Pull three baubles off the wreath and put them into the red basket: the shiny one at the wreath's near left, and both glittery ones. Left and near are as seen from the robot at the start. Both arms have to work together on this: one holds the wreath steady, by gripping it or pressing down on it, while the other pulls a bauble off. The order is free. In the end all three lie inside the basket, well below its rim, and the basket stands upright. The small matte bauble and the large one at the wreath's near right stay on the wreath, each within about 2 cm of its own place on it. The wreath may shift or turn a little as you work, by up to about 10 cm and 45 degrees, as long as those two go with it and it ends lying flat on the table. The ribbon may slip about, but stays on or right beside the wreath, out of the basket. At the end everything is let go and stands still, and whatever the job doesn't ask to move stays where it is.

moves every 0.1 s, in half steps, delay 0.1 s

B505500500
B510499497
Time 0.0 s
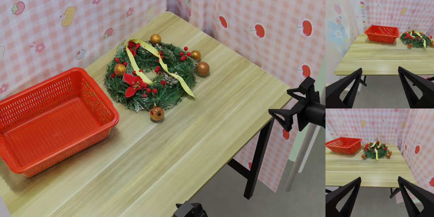C552 R579785475431534563568501574089e693777363 L497788387433537564568497573089e617777282 E500547

L501496501 B515499495
B518499495
B520499494
B520498494
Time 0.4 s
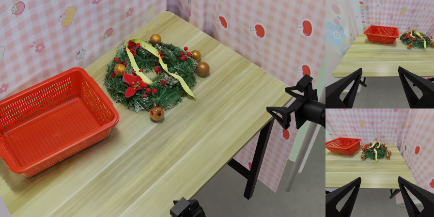C552 R578785477431534564568501573089e691777365 L495788390433537565569497572089e614777284 E500547

B520498494
B520498494
B520498494
B520498495
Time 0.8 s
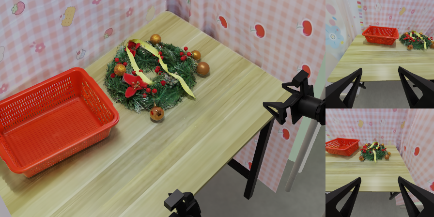C552 R576785482432534565569501572089e687777367 L492788395434537566570497572089e610777288 E500547

B520498495
B520498494
B520498494
B520498494
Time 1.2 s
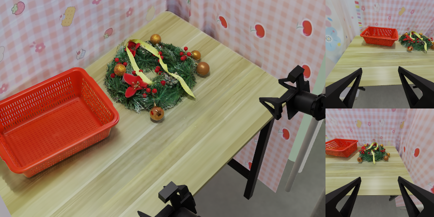C552 R574785486433534565570501571089e684777370 L489788400435537566571497571089e606777292 E500547

B520498494
B520498494
B520497494
B520497494
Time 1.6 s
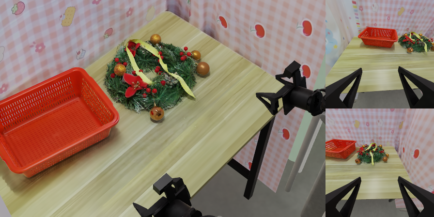C552 R573785490434534566571501570089e681777373 L487788405436537567572497570089e602777296 E500547

B520498494
B520498495
B520498495
B520498494
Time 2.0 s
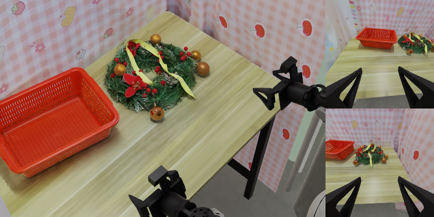C552 R571785494434534567572501570089e678777376 L484788411437537568572497569089e597777300 E500547

B520498494
B520498494
B520498494
B520498494
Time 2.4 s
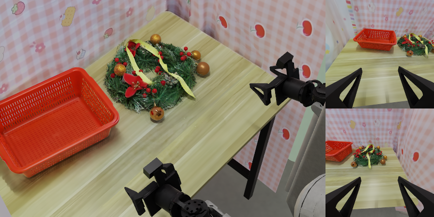C552 R569785498435534568573501569089e675777379 L481788416438537569573497568089e593777304 E500547

B520498494
B520498494
B520498495
B521498495
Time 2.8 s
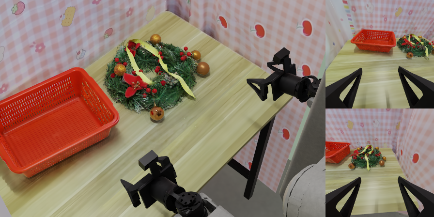C552 R568785503436534569574501568089e671777382 L478788422439537570574497567089e589777308 E500547

B521498494
B521498494
B520497494
B520497494
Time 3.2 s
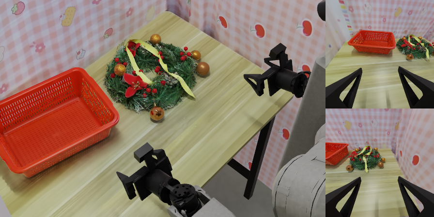C552 R566785507437534570574501567089e668777385 L476788427439537570575497566089e585777312 E500547

B520498494
B520498494
B520498494
B520498494
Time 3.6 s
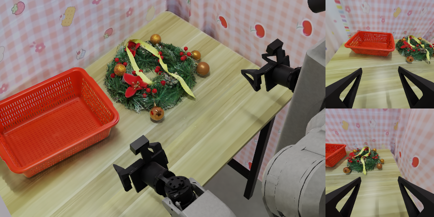C552 R565785512438534570575501566089e665777388 L474788433440537571576497565089e581777316 E500547

B520498494
B520498494
B520498495
B520498495
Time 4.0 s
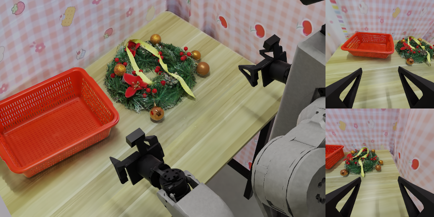C552 R563785516439534571576501565089e662777391 L471788438441537572577497564089e577777320 E500547

B520498494
B520498494
B520498494
B520498494
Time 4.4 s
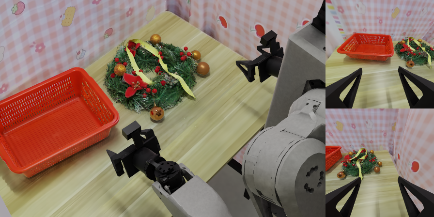C552 R562785520440534572577501564089e659777394 L469788444442537573578497563089e574777324 E500547

B520498494
B520498494
B520498494
B520498494
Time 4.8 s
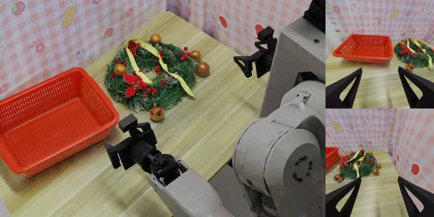C552 R561785525441534573578501563089e657777397 L467788449443537573578497562089e570777329 E500547

B521498494
B521498495
B521498495
B520498494
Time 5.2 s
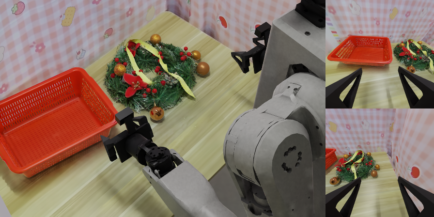C552 R559785529442534574579501562089e654777401 L464788455444537574579497561089e566777333 E500547

B520498494
B515498496
B510499498
B506499499
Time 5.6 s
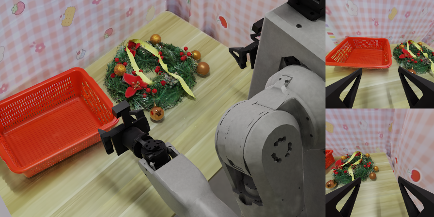C552 R558785533442534574579501561089e651777404 L462788460445537575580497560089e563777337 E500547

hold
hold
hold
hold
R474510501495496496460 L522510514494506498489
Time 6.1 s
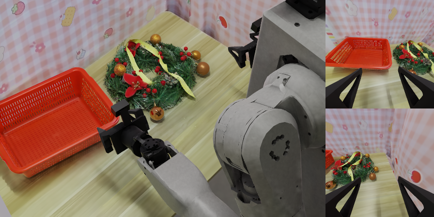C552 R558785534442534574579501561089e650778405 L462788461445537575580497560089e562777337 E500547

R448520503493492492460 L543522525491512496489
R408530508488488489460 L576538545485520494494
R388536513486486485460 L589546555480526493500
R375536516486484485462 L597552561477528490500
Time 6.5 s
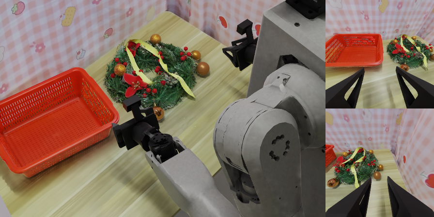C552 R546792534441544568576501565030e645781412 L474794467454545577586499552078e561778337 E500547

R374536517486484485479 L591548559478526493500
R373544519486484482500 L574550561479526494500
R370548519484482481500e416516602 L561556561482524494500
R383552522486486485500e418510588 L525556557490512497500
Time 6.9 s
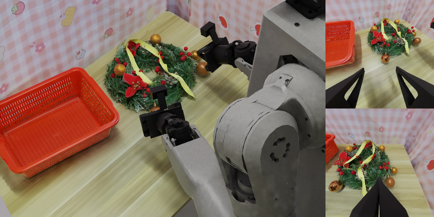C552 R523801535440557556568499573000e631786427 L494805480473560576594499534078e555780341 E500547

R398556526490492487500e418504571 L505554554
R430546522492498491500 L496546542
R456528515495500496500 L495532534
R484514505 L496512519
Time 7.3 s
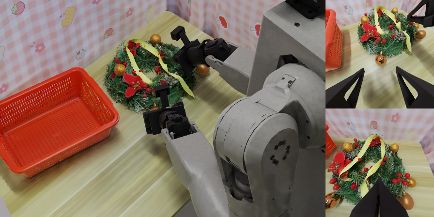C552 R505811539442565549564500577000e618787439 L495817489477563574595499531078e551783349 E500547

R496506502 L498500509
L498496503
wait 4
R497526500500500497500 L495516516
R494552501498500496500 L494534531502500501500
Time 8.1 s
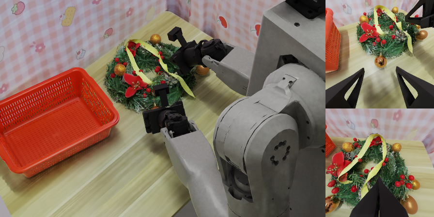C552 R505812540443566549565500576000e616786440 L495817491476562575595499531078e551783351 E500547

R493562500495500494500 L492546537
R494554498495500496500 L493546535
R494532498 L491538531
R498522496e510500510 L492532527
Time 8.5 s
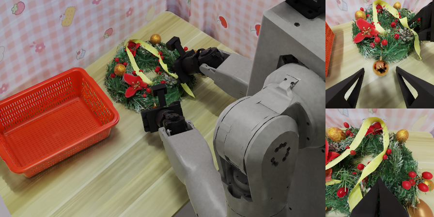C552 R505823539445569547565499576000e615786440 L493825497476562575595499531078e549785357 E500547

R504522495e514500511 L495526524
R505528494 L496524522
R506522495 L498516513
R508520496 L499506504e487502500
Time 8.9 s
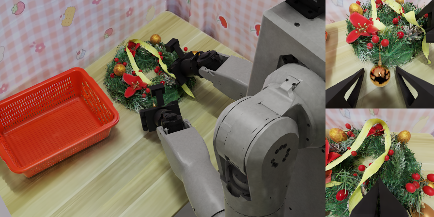C552 R503824539443566549565500576000e616786441 L492831502476562575595499531078e548785361 E500547

R509518494 Le489500494
R508518493
R508518493 L495502496
R508518493 L495502496
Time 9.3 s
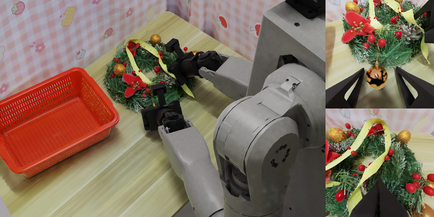C552 R503824539443566549565500576000e616786441 L493831502476562575595499531078e547786362 E500547

R506516495
R506516495
R506514495
R505512496
R505512496
R505512496
R505512496
R505512496
R505510496
R505510496
R504510495
R505512496
R505510496
R505512496 L500500500500500503460
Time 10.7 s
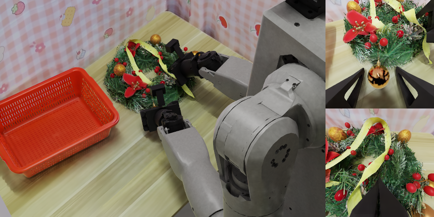C552 R503825539443567548565500576000e616786441 L492831502476562575595499531078e547786361 E500547

R505512496 L500500500500500503460
R505512496 L498500499500500500467
R505510496 L500502500500502500484
R505512496 L502502501500502500484
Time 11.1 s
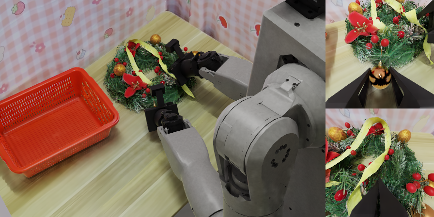C552 R503825539443567548565500576000e616786441 L492831502476561575595500531046e546786361 E500547

R504512495 L500500500500500500484
R505510496 L504486488
R505510496 L508474476
R505512496 L509452472502500501490
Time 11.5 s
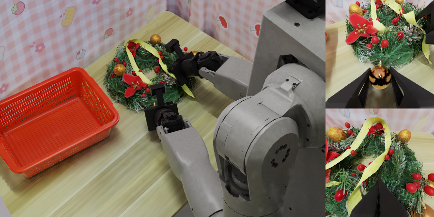C552 R503825539443567548565500576000e616786441 L492827501476560576595500531046e547785359 E500547

R505512496 L510450470502500501490
R505510496 L509418472508500503490
R505510496 L508390473512500504490
R504512495 L487380468516500505490
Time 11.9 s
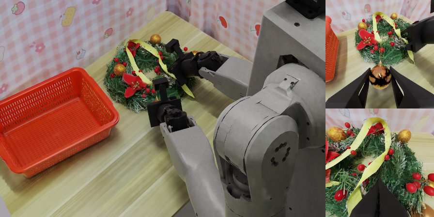C552 R503825539443567548565500576000e616786441 L494814497475557578595500531046e548784354 E500547

R505512496 L468384463516498505490
R505510496 L423428456506492505490
R505512496 L395466456497488500490
R505512496 L377496457494486498490
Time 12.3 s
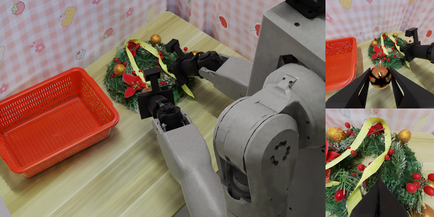C552 R503825539443567548565500576000e616786441 L483795489470550581594500534046e546783349 E500547

R505510496 L375496466498488499490
R505512496 L377502467498490499490
R505510496 L375504466497488500490
R505510496 L374504465497488500490
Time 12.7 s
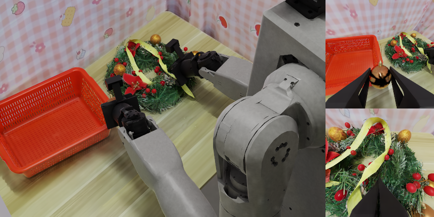C552 R503825539443567548565500576000e616786441 L454795480462553576590500544046e535784350 E500547

R505512496 L375502466498488499490
R505510496 L373502466497488498490
R505510496 L373502466496488499490
R505512496 L379500468497490500490
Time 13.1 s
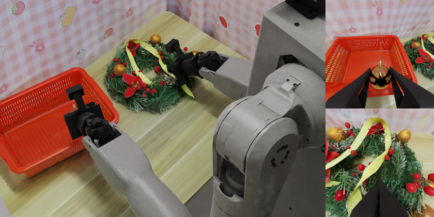C552 R503825539443567548565500576000e616786441 L429796472456555572585500552046e524784353 E500547

R505510496 L385500470497490500490e428490508
R505510496 L410500477498492499490
R505512496 L429498481497494500490
R505512496 L462498491
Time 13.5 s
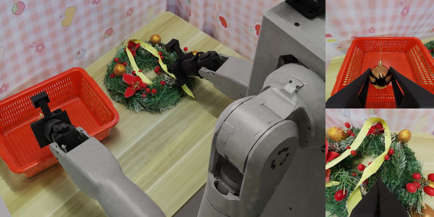C552 R503825539443567548565500576000e616786441 L411796466452556568582501557046e514783355 E500547

R505510496 L483500500
R505510496 L493502500
R505510496 L497502498
R505510496
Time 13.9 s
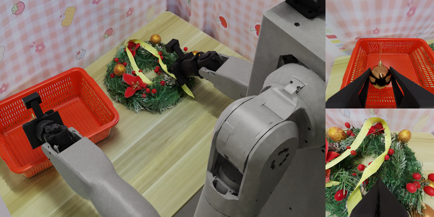C552 R503825539443567548565500576000e616786441 L407796466452556567582501558046e511782356 E500547

R505510496
R505510496
R505512496
R505512496
R505510496
R505512496
R505510496
R505510496
R505510496
R505512496
R505510496 L491526516495498496490
R505510496 L481552528489498492490
R504512495 L472576544482498487490
R504512495 L465580549481496486490
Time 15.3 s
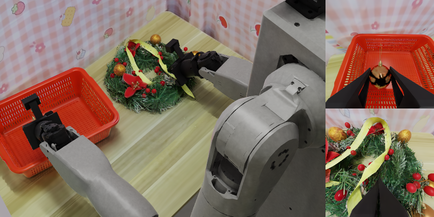C552 R503825539443567548565500576000e616786441 L406804469455562564582499558046e508782360 E500547

R505510496 L462574547481496488490
R505510496 L466564545484498488490
R505510496 L473556535487498490490
R505510496 L477546527488498493490
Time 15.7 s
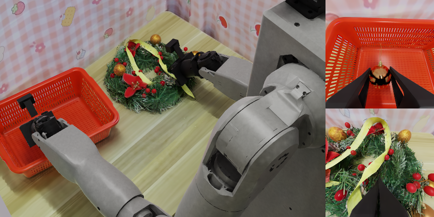C552 R503825539443567548565500576000e616786441 L400820478461573555581499559046e500780372 E500547

R505510496 L483538522489498494490e467486530
R505512496 L484530521492500494490e468486526
R505510496 L487514510495500496520
R504510495 L486500499499498502520
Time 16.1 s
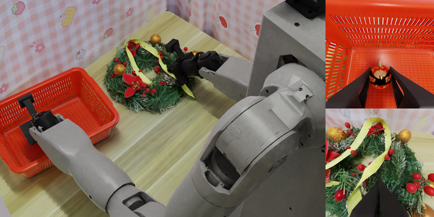C552 R503825539443567548565500576000e616786441 L399828483465579551581498558048e494778378 E500547

R505510496 L494496498499498502515
R505510496
R505510496
R505512496
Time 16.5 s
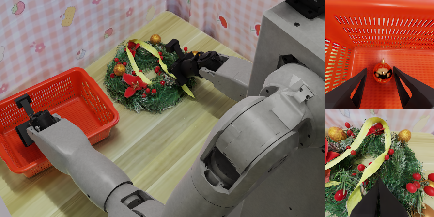C552 R503825539443567548565500576000e616786441 L397828482464579550581499559064e494778379 E500547

R505510496
R505510496 L508470489508500506500
R505512496 L517440475516500512500
R505510496 L531410456525500517500
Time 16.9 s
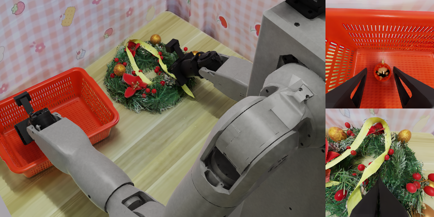C552 R503825539443567548564500576000e616786441 L397822482461575553581500559064e495778376 E500547

R505510496 L546402442528502519500
R505510496 L570398457532502521500e574518408
R505510496 L587392481533502523500e584516423
R505512496 L614432531520506513500
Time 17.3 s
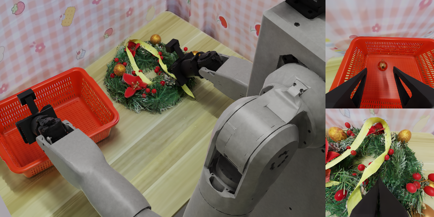C552 R503825539443567548564500576000e616786441 L404800473451557566580500560064e506782363 E500547

R505510496 L627480571507508500500
R505510496 L623504596502510497500
R505510496 L609496598504508498500
R504510495 L602490597503506500500
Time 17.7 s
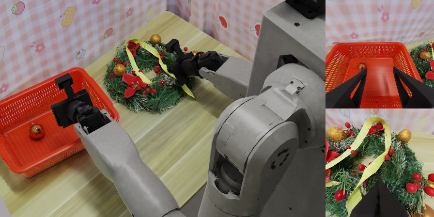C552 R503825539443567548564500576000e616786441 L428796487453552572584500555064e519785363 E500547

R505510496 L603490599503506500500
R505510496 L606492598503506500500
R505510496 L609496598503506500500
R504510495 L602502597503506500500
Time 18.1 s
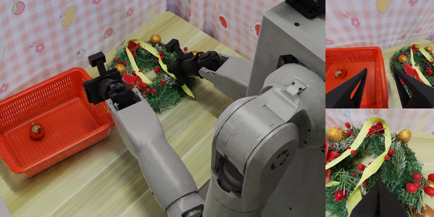C552 R503825539443567548564500576000e616786441 L449795506456550574586500551064e527786374 E500547

R505510496 L598508599502508497500
R505510496 L560532586495504494500
R505510496 L526552575486502492500
R505510496 L497550548485498494500e469492551
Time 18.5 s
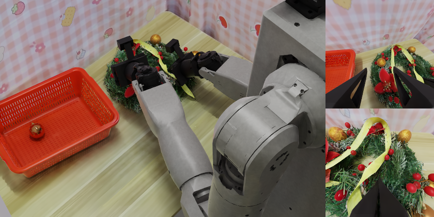C552 R503825539443567548564500576000e616786441 L467800524461554575588499547064e533786385 E500547

R505510496 L489536532489500494500e463492532
R505510496 L488516513494502498500
R505510496 L488506503
R505510496 L496502499
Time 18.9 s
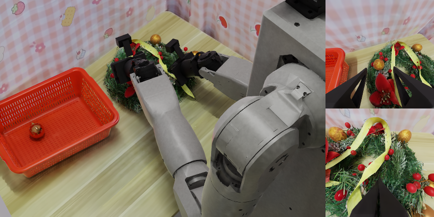C552 R503825539443567548564500577000e616786441 L466807530463560571588499547064e529785392 E500547

R505510496
R505510496
R505510496
R505510496
R505510496
R505510496
R505510496
R505510496
R505510496
R505510496
R505510496 L491522516491500496500
R505510496 L481542531483500490500
R505510496 L478540539486500492500
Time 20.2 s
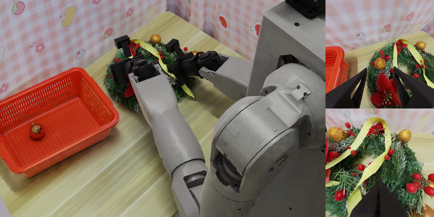C552 R503825539443567548564500577000e616786441 L463814531464567565588501547064e527784395 E500547

R505510496 L486524542
R505510496 L492522534e470490523
R505510496 L497530528e471492515
R505510496 L495518514498500499460
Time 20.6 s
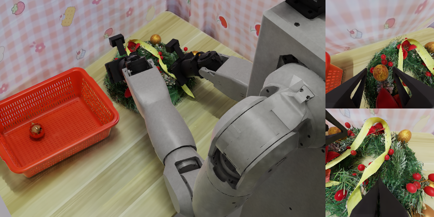C552 R503825539443567548564500577000e616786441 L462817537466568565588499547064e523782402 E500547

R505510496 L484504501498498499460
R505510496 L493492502502500501473
R505510496 L499492504502500501485
R505510496 L500494503501500498485
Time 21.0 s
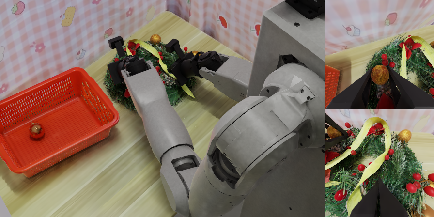C552 R503825539443567548564500577000e616786441 L461820537466569564588500547039e521781402 E500547

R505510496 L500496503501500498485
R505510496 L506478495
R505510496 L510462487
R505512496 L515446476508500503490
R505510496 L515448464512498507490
